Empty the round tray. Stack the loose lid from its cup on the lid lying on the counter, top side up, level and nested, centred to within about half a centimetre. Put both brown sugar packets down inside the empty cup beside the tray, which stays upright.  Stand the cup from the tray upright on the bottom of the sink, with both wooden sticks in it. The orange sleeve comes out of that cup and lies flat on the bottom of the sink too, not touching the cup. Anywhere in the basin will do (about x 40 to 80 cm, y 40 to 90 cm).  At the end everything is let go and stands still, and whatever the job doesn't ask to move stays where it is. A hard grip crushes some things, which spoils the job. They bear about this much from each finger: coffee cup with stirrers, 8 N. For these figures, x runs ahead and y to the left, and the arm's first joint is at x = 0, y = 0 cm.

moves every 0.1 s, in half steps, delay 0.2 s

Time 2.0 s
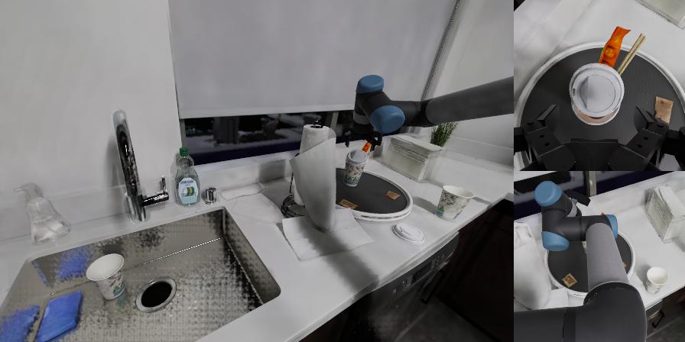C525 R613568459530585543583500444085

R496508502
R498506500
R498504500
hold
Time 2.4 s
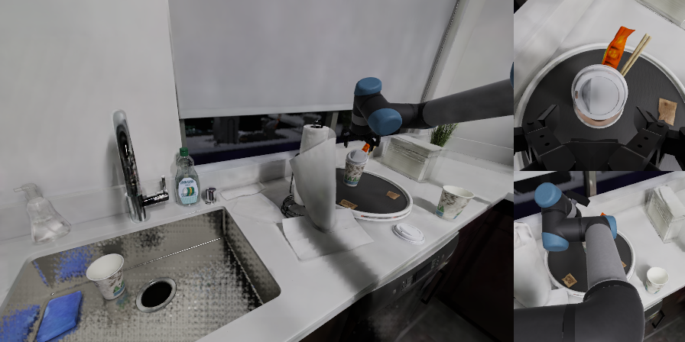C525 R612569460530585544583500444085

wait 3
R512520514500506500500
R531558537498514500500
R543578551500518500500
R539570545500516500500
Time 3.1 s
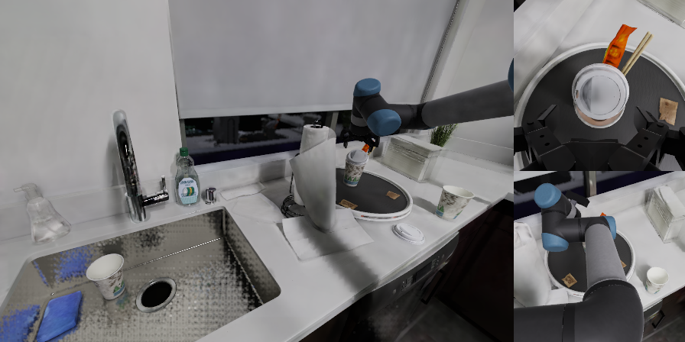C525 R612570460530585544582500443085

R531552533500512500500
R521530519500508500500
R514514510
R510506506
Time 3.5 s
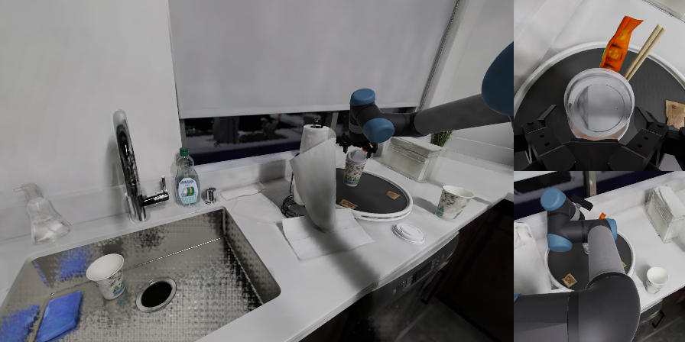C525 R616578465533585541579500438085

R508502504
R508502502
R506500500
hold
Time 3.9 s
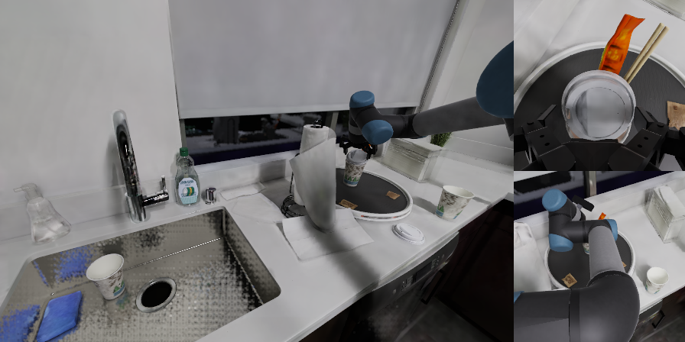C525 R617579466533585541578500437085

hold
hold
hold
hold
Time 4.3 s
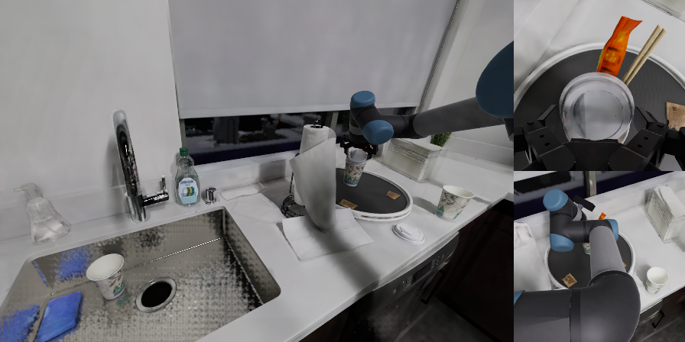C525 R617580466534585541578500437085

R498500498500500500475
R498500498500500500475
R498498500500500500475
hold
R498498500500500500485
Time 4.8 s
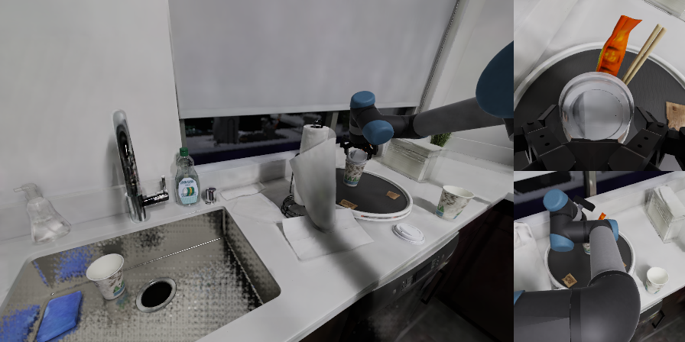C525 R618580466534585541578500437080

R498498500500500500485
R498498500500500500485
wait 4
R494482492
R490464484
R491442472500504502490
R495424464500508504490
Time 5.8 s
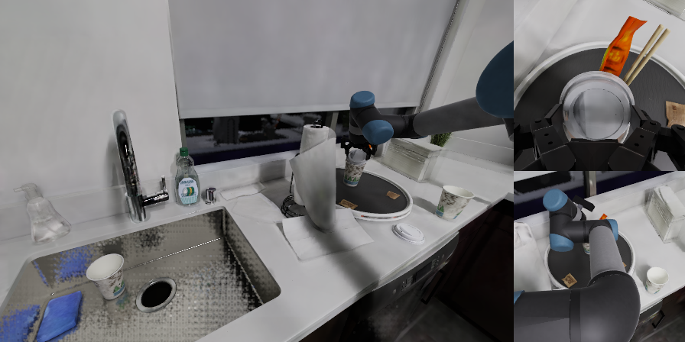C525 R617579466534585540578499437075

R503418458500510506490
R509416456498512506490
R507436466498510506490
R507458476498508504490
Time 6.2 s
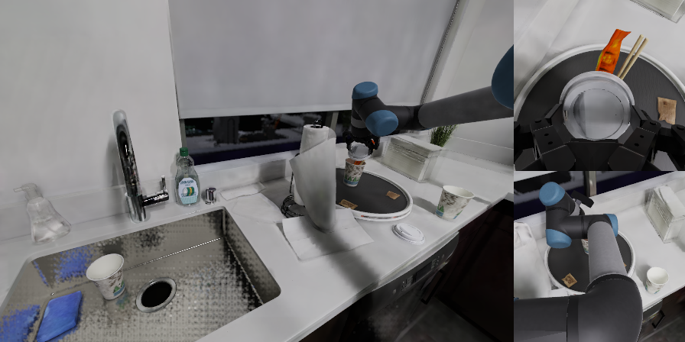C525 R616571462534585540576500435075

R506476488
R506488494
R506494498
R506496500
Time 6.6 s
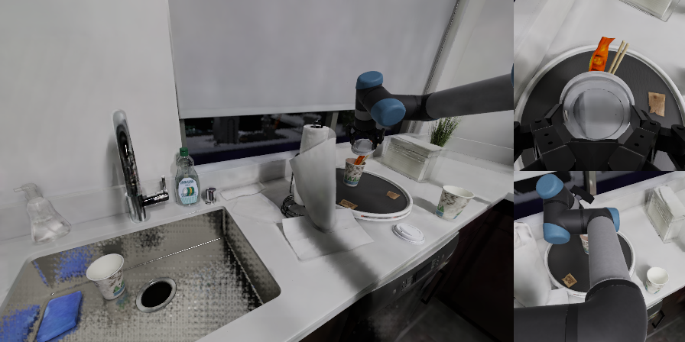C525 R617565459533586538574501432075

R506496500
R504498502
hold
hold
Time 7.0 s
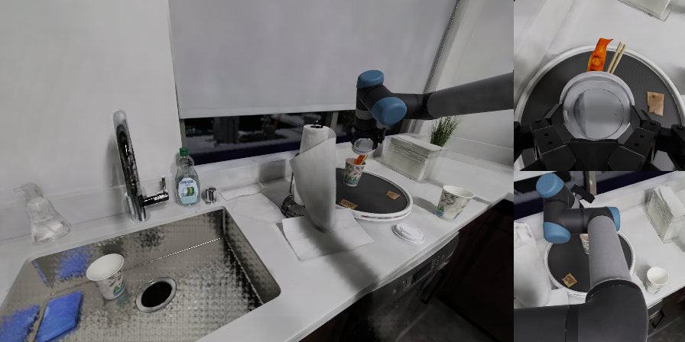C525 R617565459533586538573501432075

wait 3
R502506494500502502490
R509516480500510506490
R519530457498522514490
R530548427499536524490
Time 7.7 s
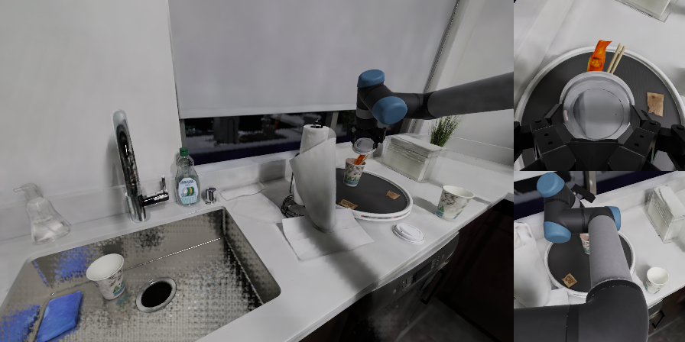C525 R617564459533586538573502432075

R539564397497552534490
R546582365495566540490
R548594337493580546490
R547602313489592550490
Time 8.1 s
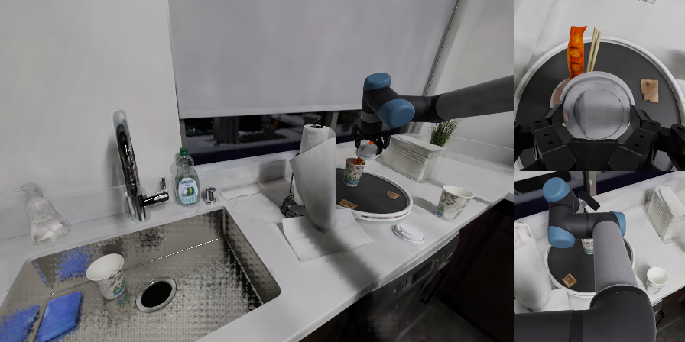C525 R621569452530589533563507423075

R540608295487600550490
R534610283485604550490
R524608279483606546490
R514602282481604543490
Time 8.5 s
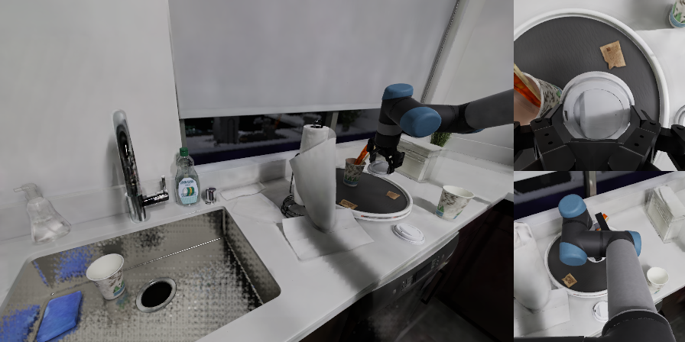C525 R626581431521596521530514406075

R504594294481598539490
R497582314481588533490
R494566344485572526490
R493550384486554518490
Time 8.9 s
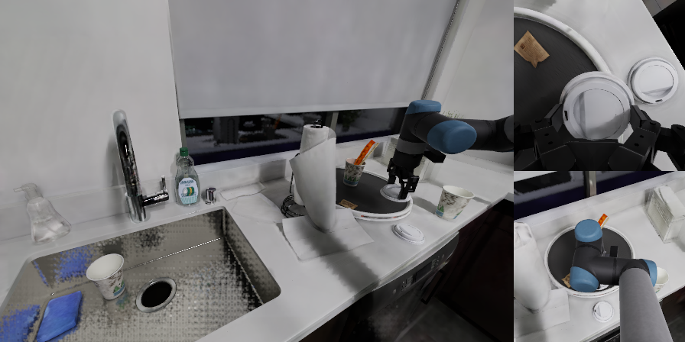C525 R629592406509599508485509402075

R494532422490534512490
R495520454494520506490
R497512474496510504490
R498508484
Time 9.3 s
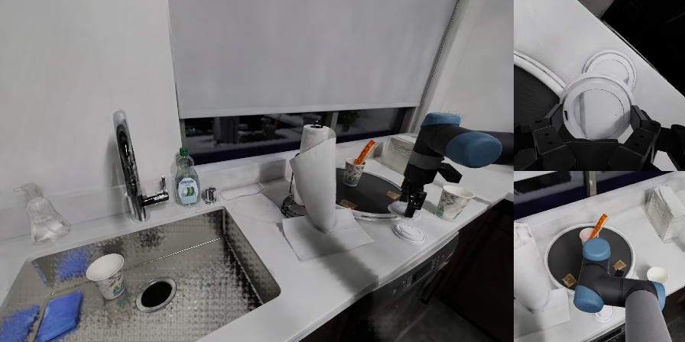C525 R628599391501600501461501408075

R500506490
R500504492
R500504494
R500502496
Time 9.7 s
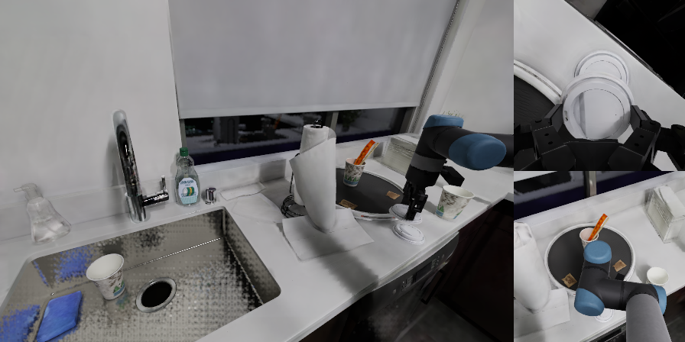C525 R628600389500600500458500409075

hold
hold
hold
hold
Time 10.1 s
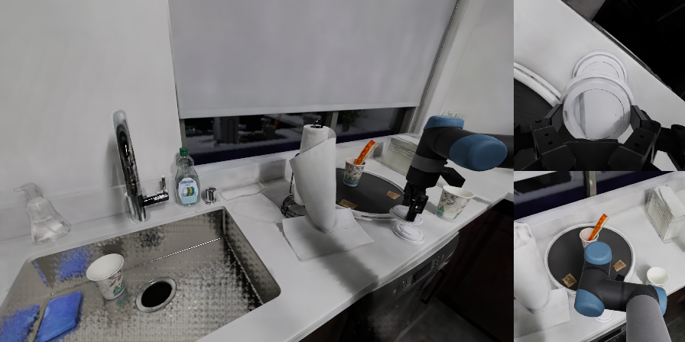C525 R628600388500600500458499409075

R512528496
R535580481
R547606473
R541596475
R529572481
R518542488
R510524494
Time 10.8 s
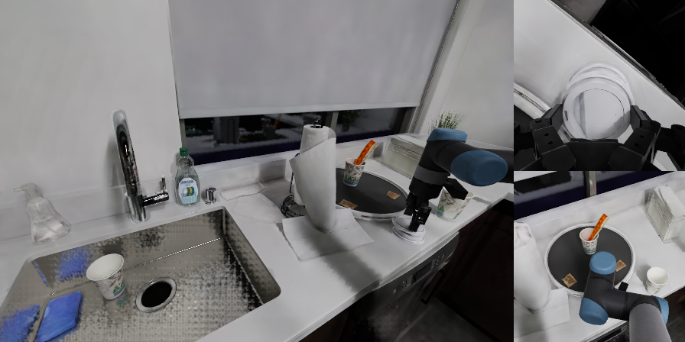C525 R632609386500600500458500409075

R504514496
R502510498
R502506500
hold
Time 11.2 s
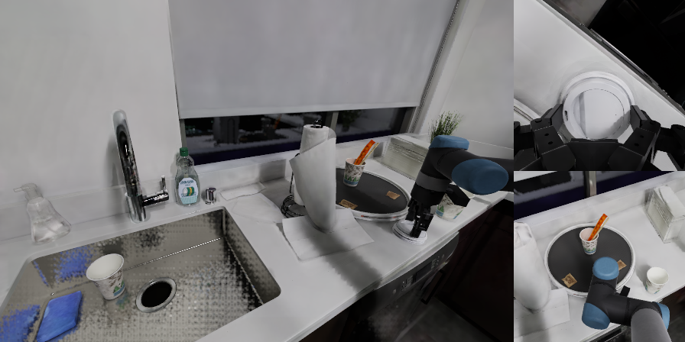C525 R634613385500600500458500409075

hold
hold
hold
hold
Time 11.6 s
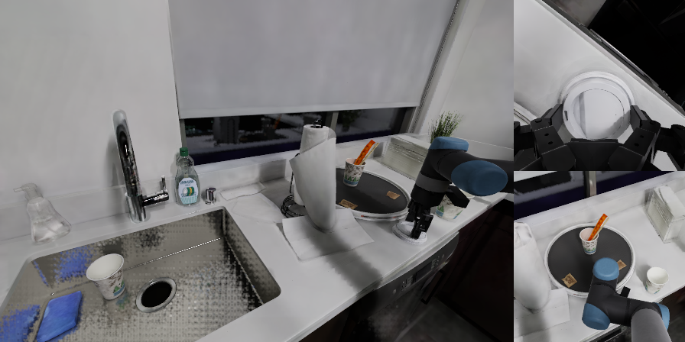C525 R634614385500600500458499409075

R500498502500500500514
R500498502500500500510
R500498502500500500510
R500498500500500500510
R498498500500500500505
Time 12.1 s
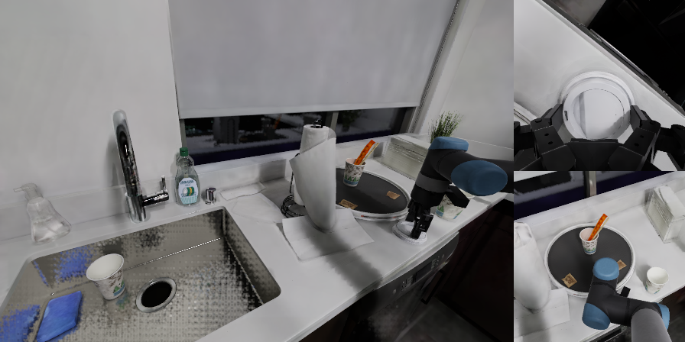C525 R634614385500600500458499409077

hold
hold
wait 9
R500480504500502500460
R498458506500502500460
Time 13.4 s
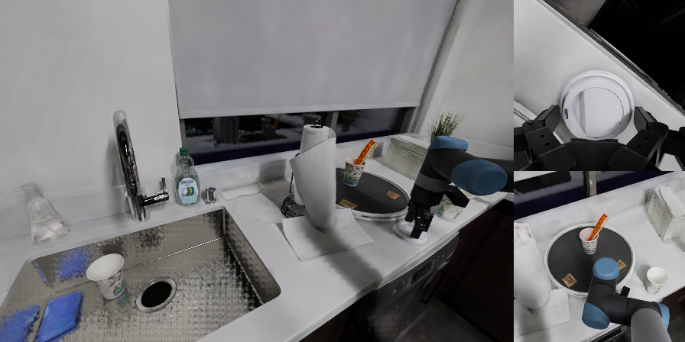C525 R634613385500600499458499409085

R496450512502504498460
R494450516502506498490
R493452520502508498460
R491456524502510498470
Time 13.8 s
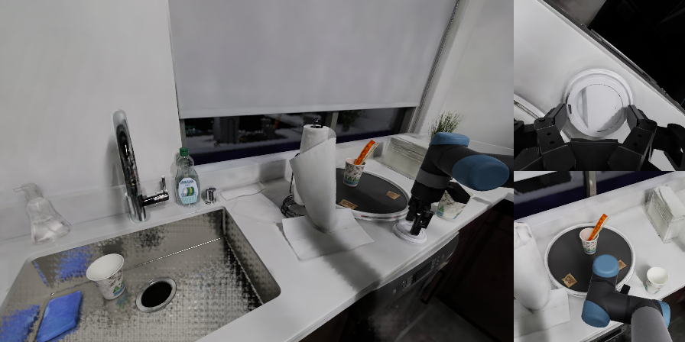C525 R634610386500600500457500410062

R491458528502510498479
R489458530502510498479
R493468522502508498493
R494478516
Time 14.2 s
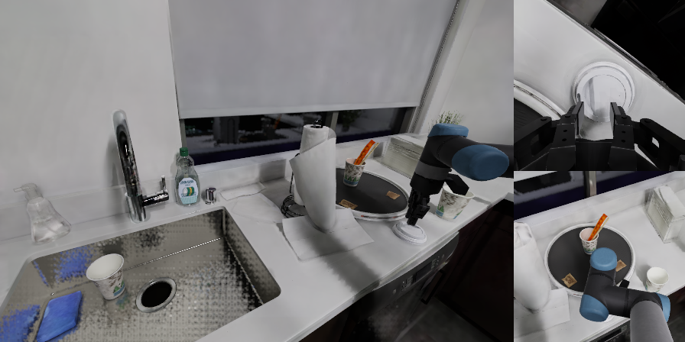C525 R633604388501600501454501411028

R496486508
R498494504
hold
hold
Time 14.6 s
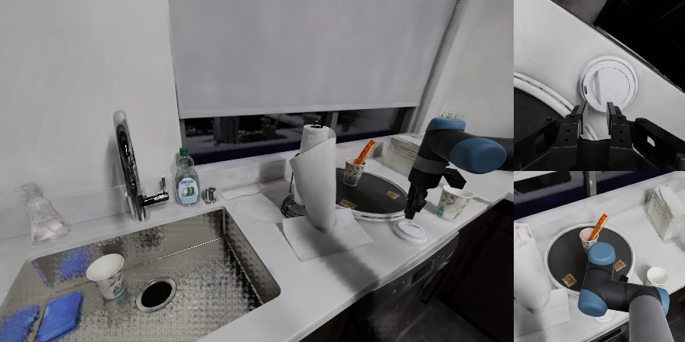C525 R632601390501600501452502413024

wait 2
R500496508
R499488530500506498500
R496476564500514496500
R491464602500522494500
R482450641502532492500
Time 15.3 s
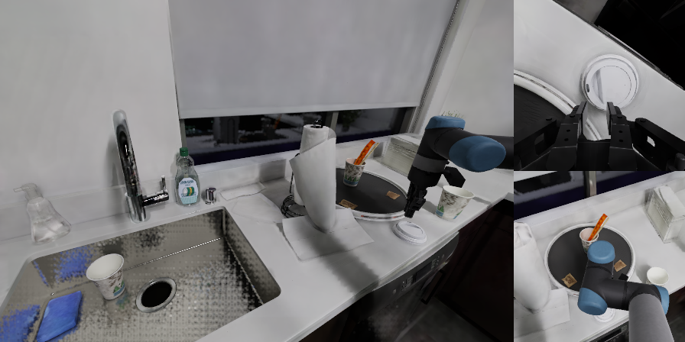C525 R632600392502600502451502413024

R471440673504540490500
R457432697506546488500
R444428712508552488500
R430426716510554488500
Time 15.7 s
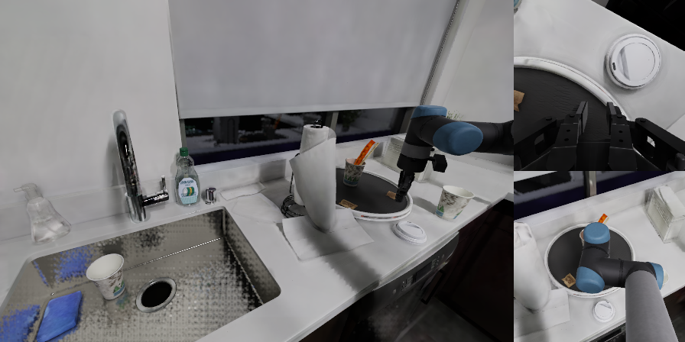C525 R630594407505600502441505420024

R418430712510556488500
R407436701512556488500
R403442681512554490500
R404452657512550490500
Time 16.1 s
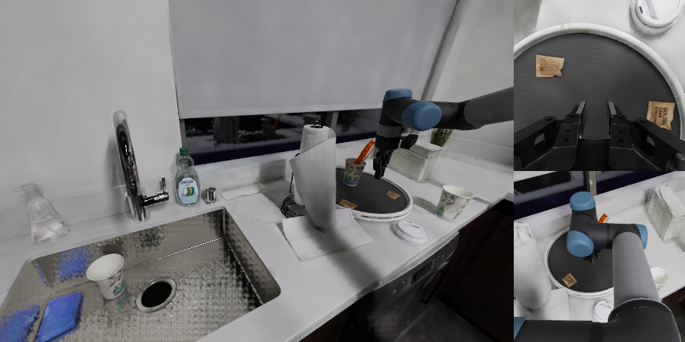C525 R622584433511599505425511435024

R410462631512544492500
R423474602510536494500
R440486572508526496500
R461496545504516498500
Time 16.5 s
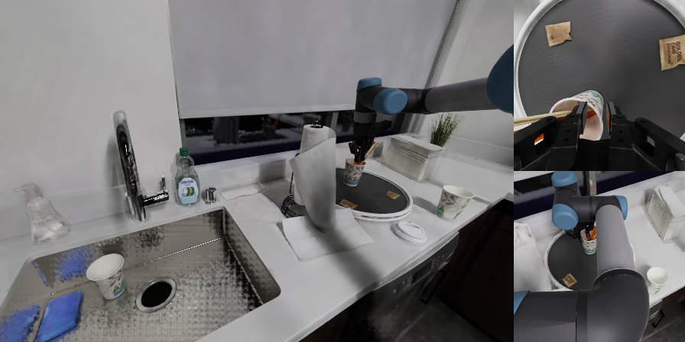C525 R611577453517598507414518453024

R477502525502510498500
R488508512
R494510506
R498510504
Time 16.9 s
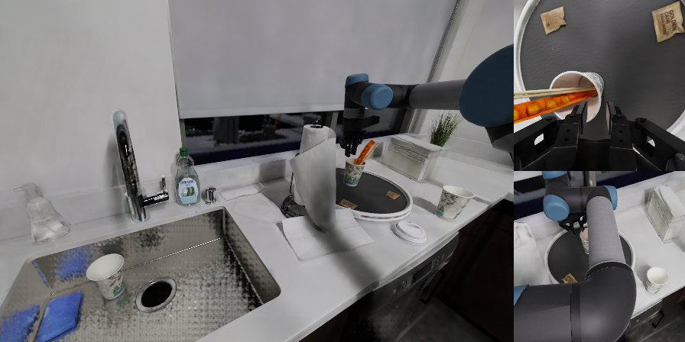C525 R606574460519598508410520461024

R500512502
R500510502
R500508500
R500506500
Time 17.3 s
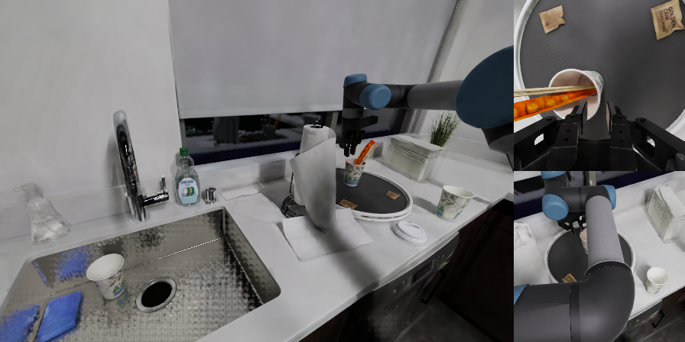C525 R605574460519598508410521462024

hold
hold
hold
hold
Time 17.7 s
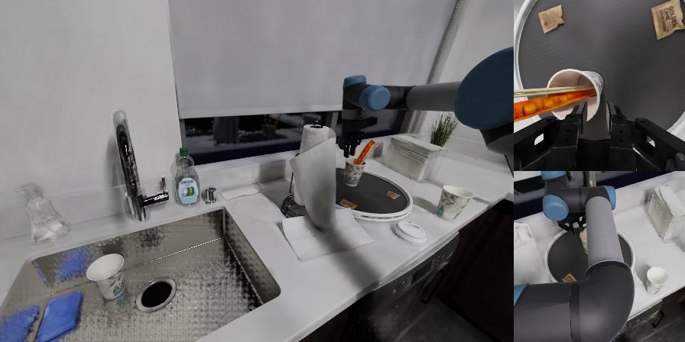C525 R605576460519598508410521462024

R508540504
R522616509
R530654511
R530638509
R524600505
R516558502
R510530502
